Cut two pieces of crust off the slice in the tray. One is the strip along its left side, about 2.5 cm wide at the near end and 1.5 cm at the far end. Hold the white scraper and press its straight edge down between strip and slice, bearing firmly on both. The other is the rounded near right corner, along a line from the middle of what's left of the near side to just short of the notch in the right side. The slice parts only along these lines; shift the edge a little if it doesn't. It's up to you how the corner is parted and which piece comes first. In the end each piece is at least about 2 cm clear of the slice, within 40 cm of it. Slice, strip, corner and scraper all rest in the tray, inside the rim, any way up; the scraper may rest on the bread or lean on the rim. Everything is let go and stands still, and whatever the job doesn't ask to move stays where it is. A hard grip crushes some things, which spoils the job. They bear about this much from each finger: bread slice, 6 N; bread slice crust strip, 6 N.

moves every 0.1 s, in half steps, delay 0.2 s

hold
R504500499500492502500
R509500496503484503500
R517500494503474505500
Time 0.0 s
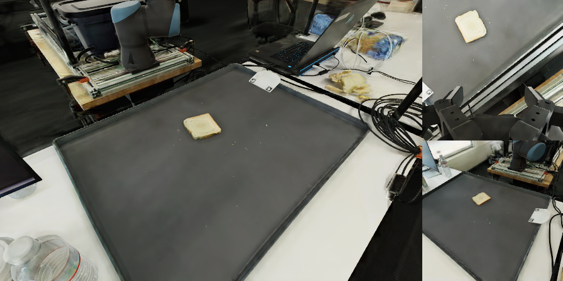C545 R467535413502600500400502499085

R524502490506462507500
R534504489506450509500
R542506487509438510500
R552508485510426514500
R562510484512416515500
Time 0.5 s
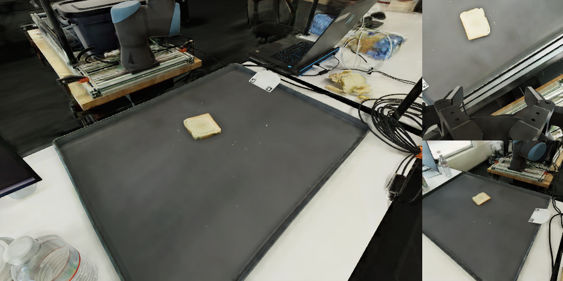C545 R470535411499600502401499484085

R572512484515406517500
R582518483517398518500
R593522484520390520500
R604528488521384519500
R615534491522378521500
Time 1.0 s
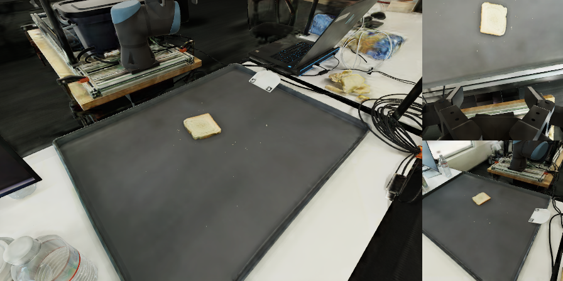C545 R480537408490599505418494443085

R625542497524372523500
R635548505527368524500
R644556513529364526500
R652564523532362529500
R657570534535360530500
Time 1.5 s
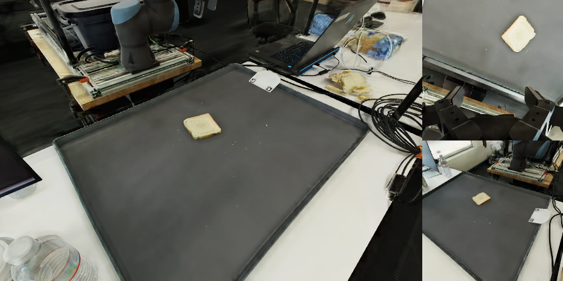C545 R497541407475597505469497405085

R662578545537360532500
R663584557538360534500
R664592569538362536500
R663598580539364538500
R658602592539368540500
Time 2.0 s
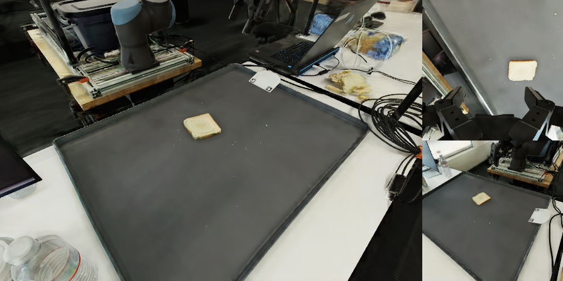C545 R521552412460591497539515409085

R652606601540372541500
R644608610538376542500
R635608616538382542500
R626608621536388542500
R614606622534394543500
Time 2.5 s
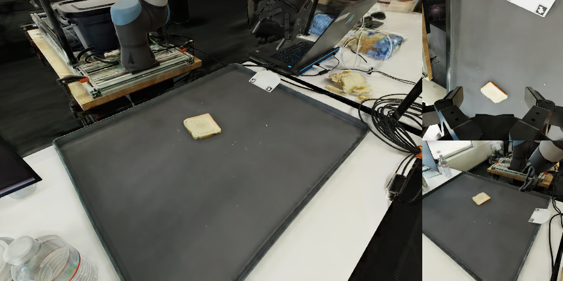C545 R545566425449584482581541459085

R602604623530400544500
R588598618527408543500
R576592613524418539500
R564584603522428536500
R553576594519438532500
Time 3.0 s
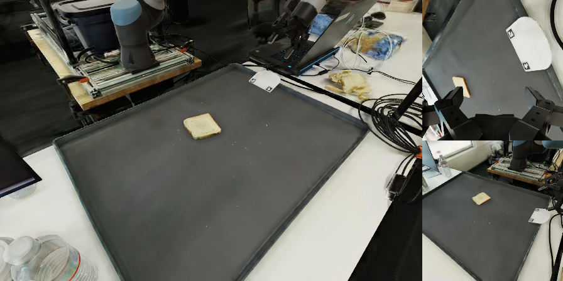C545 R562581442445577467578561513085

R541566580515448527500
R531552564512458524500
R520540546508470516500
R512526530505482511500
R506518517504490507500
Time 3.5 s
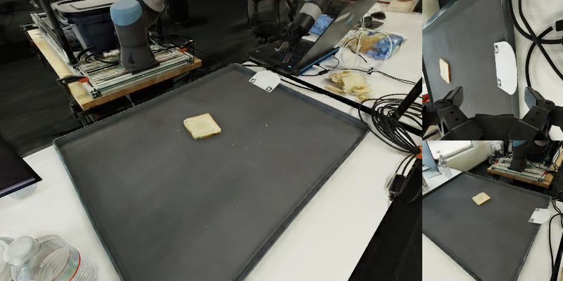C545 R570591456446572456560569541085

R502510510501494506500
R500508506
R499506504
R497506503
R499504502
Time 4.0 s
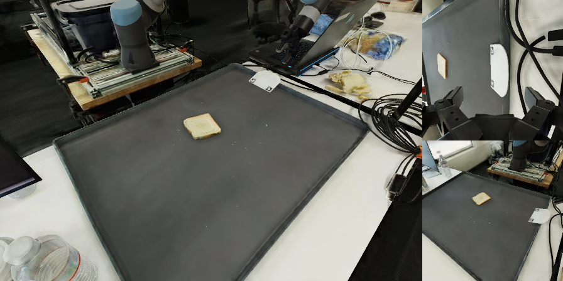C545 R571594458446571454555570545085

hold
hold
hold
hold
hold
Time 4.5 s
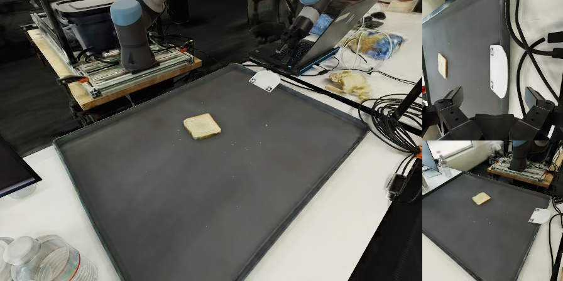C545 R571594459446570454553571546085

hold
R496510499500500498460
R494522500500500498460
R489532499500500498460
R487538497
R489536497500500500467
R486536495500500500483
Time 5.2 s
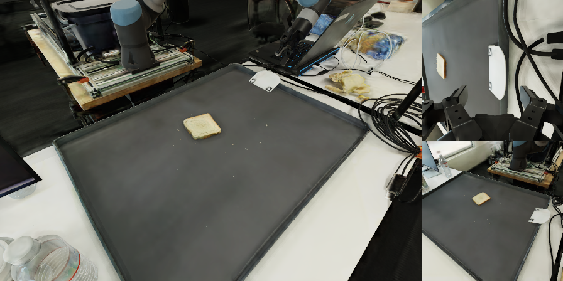C545 R571596459446571454554571546065

R486536493500500500495
R485534491500500500495
R485530491
R485526489
R485524489
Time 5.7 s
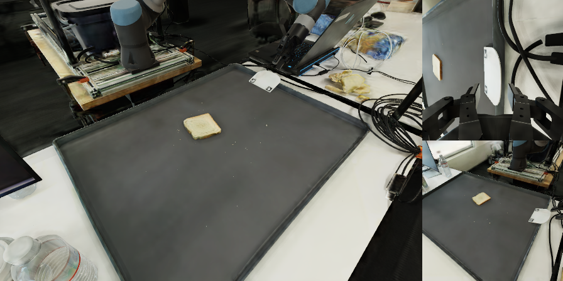C545 R569601458447571454554571546040

R484522487
R486520487
R486518487
R489514488
R489512490
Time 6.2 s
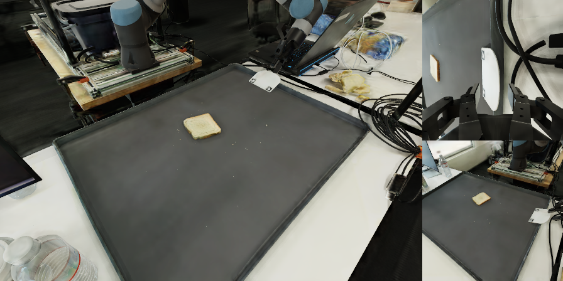C545 R567605457447571454554571546040

R489512490
R489510490
R491510490
R492508492
R492506492
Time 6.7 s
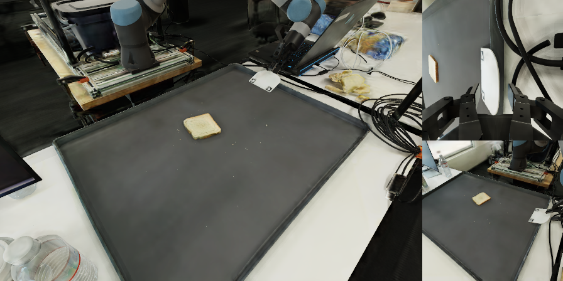C545 R566607456446571454554571546040

R492506494
R494504493
R494504493
R494502493
R494502491
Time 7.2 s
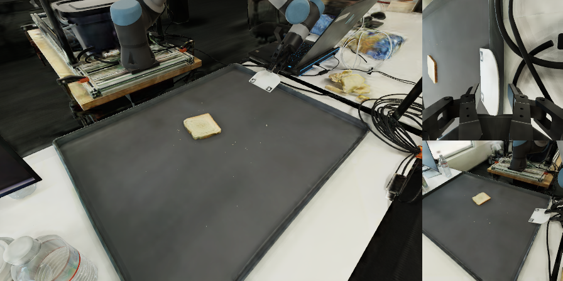C545 R565608455446571454554571546040

R494504491
R494504491
R494504491
R494504491
R494502493
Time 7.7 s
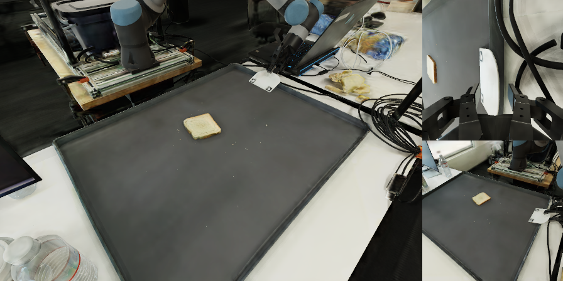C545 R564609455446571454554571546040

R494502493
R495500495
R497498497
R497498497
R497498497
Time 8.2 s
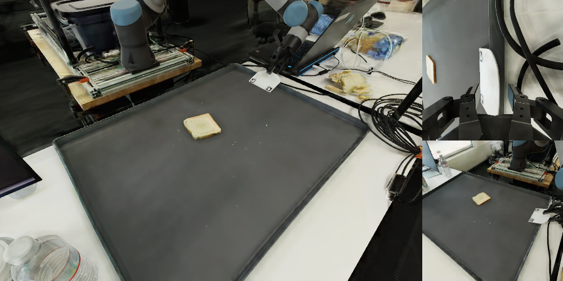C545 R564610454446571454554571546040

R497498497
R498498499
R500498498
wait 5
R500500502500500500460
R500500502500500500460
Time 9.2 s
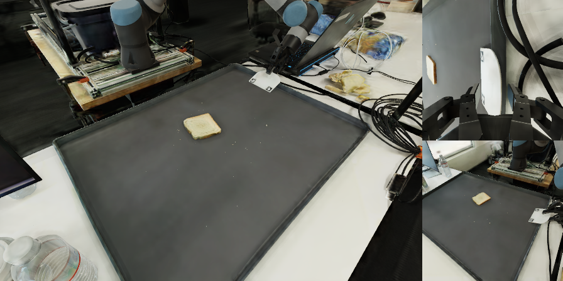C545 R563609454446571454554571546040

R500500502500500500460
R500500502
R500500500500500500472
R500500500500500500487
R502496501500500500491
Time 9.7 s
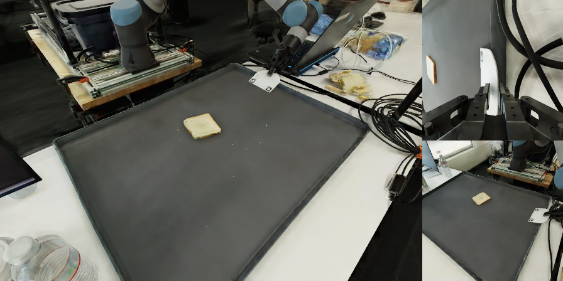C545 R563609454446571454554571546011

R502498501500500500491
R502498501500502500491
hold
hold
hold
hold
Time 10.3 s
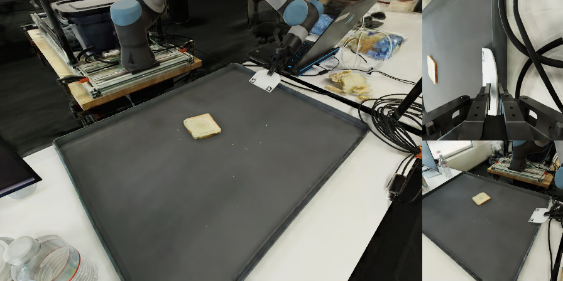C545 R564609454446570454554571546009

R500492502
R500480502
R496454499
R493432496
R482404488510500489493
R474384478516500481500
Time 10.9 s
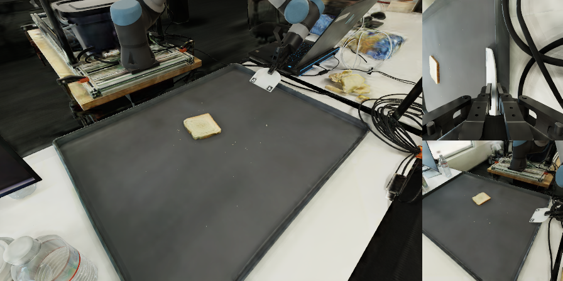C545 R563606454446570454554571545006

R458374465527500470500
R445370454533500461500
R429376442538500455500
R419382434541500450497
R414394431541500450497
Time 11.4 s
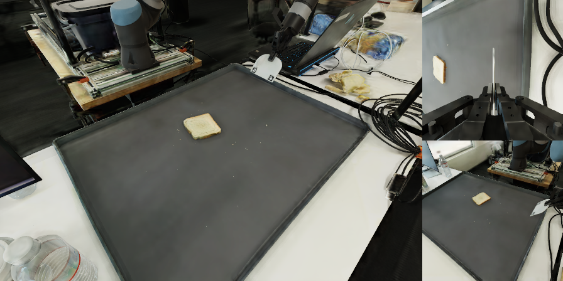C545 R559589450454580461561560552003

R414404429543500450497
R422416435540498453497
R430424444536498456497
R451446461526498466497
R469464475517500477497
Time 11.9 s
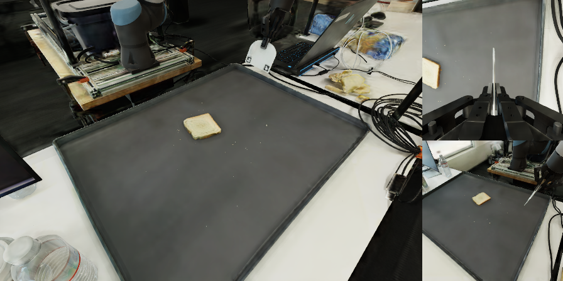C545 R547573440476595481573531562003

R482480486509500487497
R490492494504500493497
R495498497
hold
hold
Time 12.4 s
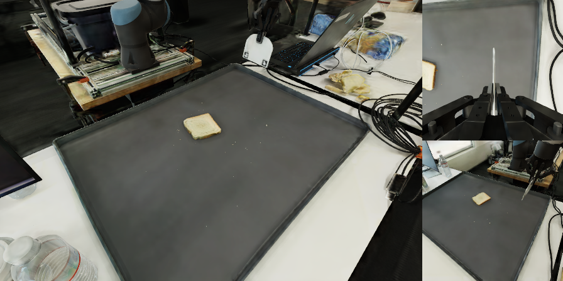C545 R542567436488599489575516564003

hold
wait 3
R494506485500502500497
R475522444504506499497
R446544386507512496497
R408568327511518493497
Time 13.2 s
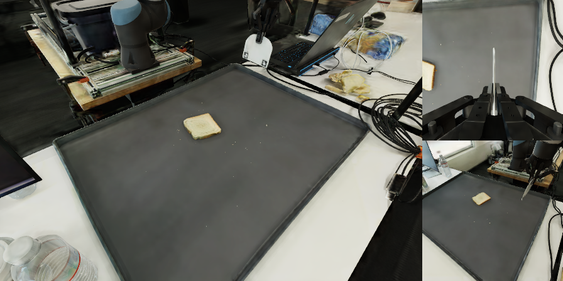C545 R542568435489599490575515564003

R365590281514522490497
R384576319510518491497
R354584308510520489497
R333586314509522487497
R362570356508518490497
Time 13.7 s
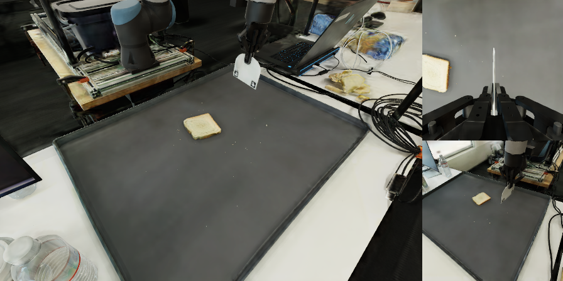C545 R528577411492600495581509558003

R349570361505518488497
R354564382503516489497
R375552406503514489497
R409538435502510493497
R443526463501506496497
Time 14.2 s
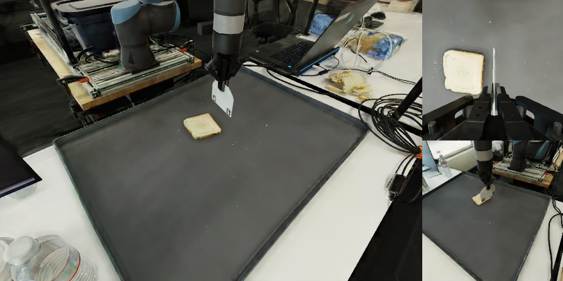C545 R506587388497600499587503550003

R470516481
R485510491
R493506496
R498506499
R498504500
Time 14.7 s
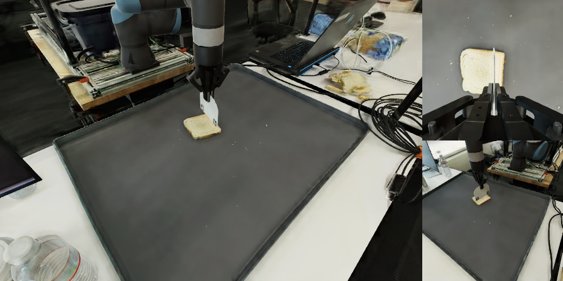C545 R497590381500600499588500547003

hold
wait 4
R502506500
R503512497
R503520497
R503524497
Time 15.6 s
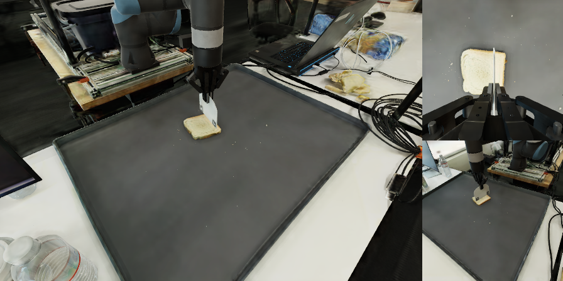C545 R497591381500600500588500547003

R503520497
R504518499
R502518500
R502514500
R500514502
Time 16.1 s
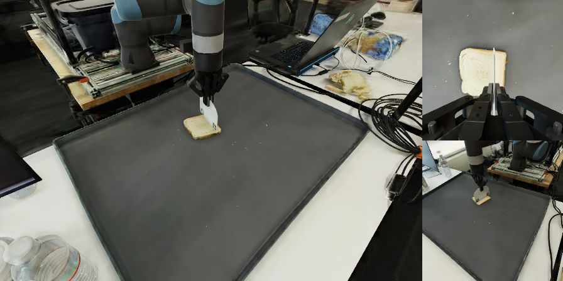C545 R497594381500600500588500547003

R501514504
R501512504
R499510504
R499510504
R499510504
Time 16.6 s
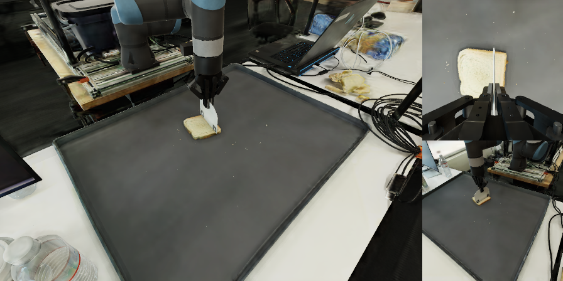C545 R497596381500600500588500547003

R499510504
R499510504
R499510504
R499510504
R499510504
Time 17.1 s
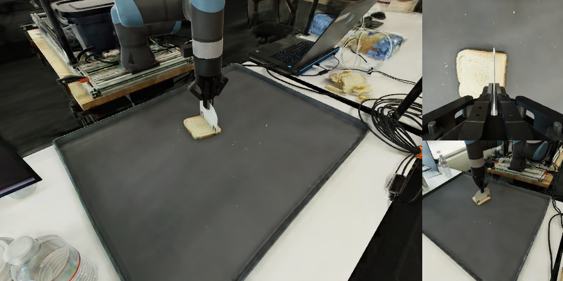C545 R497598381500600500588500547003

R499510504
R497510505
R497512505
R497512505
R500500500
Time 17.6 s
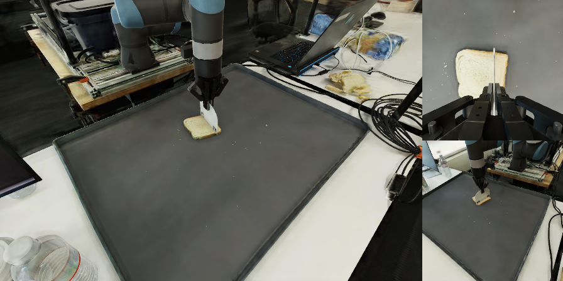C545 R497598382500600499588500547003

R500500500500500500497
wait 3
R502498501
R507496504
R517496510
R526496514
R536496518
R540498519
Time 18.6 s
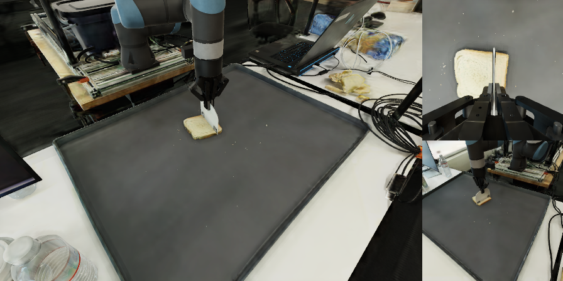C545 R498598382501600499588500547003

R535498516
R533498516
R533498514
R525492510
R518486508
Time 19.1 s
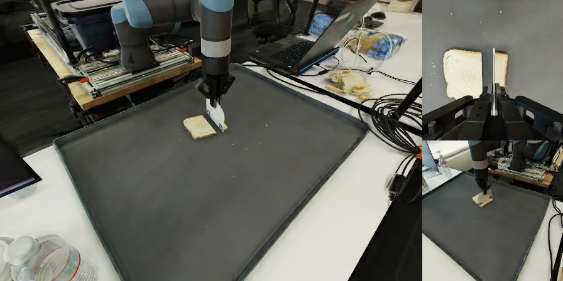C545 R503598385501600499588500547003

R509464504
R504444499
R499432496
R499428496
R499444496
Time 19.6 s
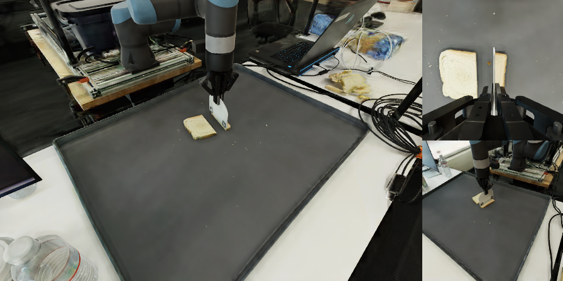C545 R505595386500600499588500547003

R499460496
R499474496
R501484496
R501488496
R501490496
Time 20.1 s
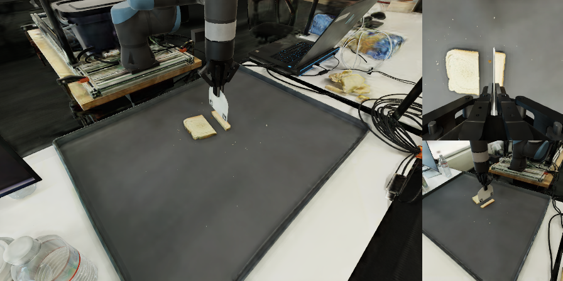C545 R505589386500600500588500547003

R499494496
R500498498
hold
hold
hold
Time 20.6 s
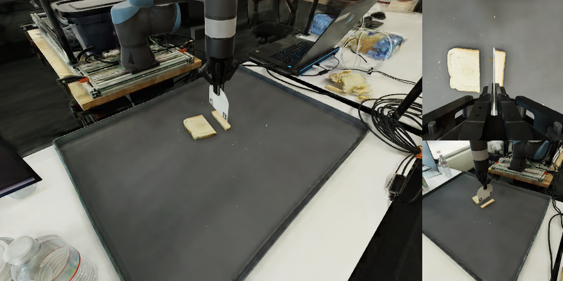C545 R505587386501600499588500547003

R491504496500508500497
R464508489500528500497
R429512481502554500497
R394518473502580500497
R373520473502596500497
R372522477502598500497
R393518484502584500497
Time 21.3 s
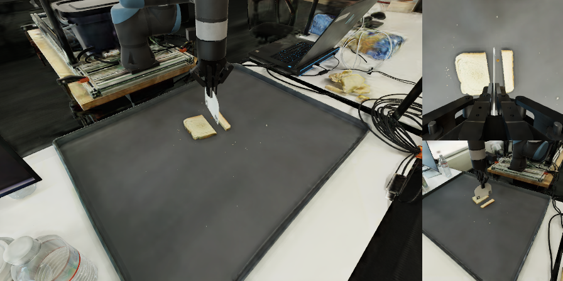C545 R498588383500600499596500530003

R426514492502558500497
R456510497502536500497
R477506500502518500497
R490504502502510500497
R497502503
